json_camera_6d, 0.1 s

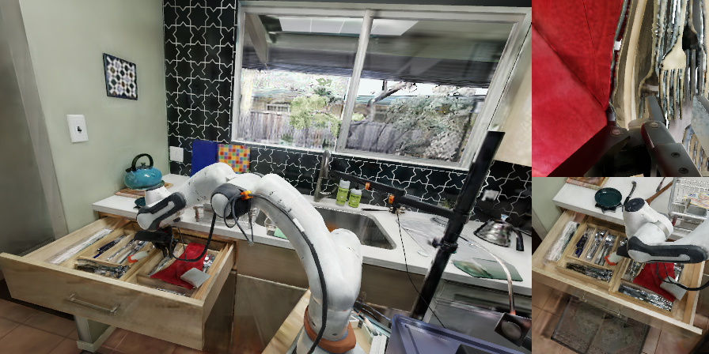R -469 373 943, 1 95 32, -99 -4 15, 26. Camera 529, 10 -95 -29
{"arm": {"position": [-0.469, 0.373, 0.943], "rotation": [-0.160, 0.318, -0.935, -0.987, -0.040, 0.155], "gripper": 0.026}}

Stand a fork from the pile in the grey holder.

{"arm": {"position": [-0.469, 0.381, 0.948], "rotation": [-0.159, 0.320, -0.934, -0.987, -0.039, 0.155], "gripper": 0.026}}
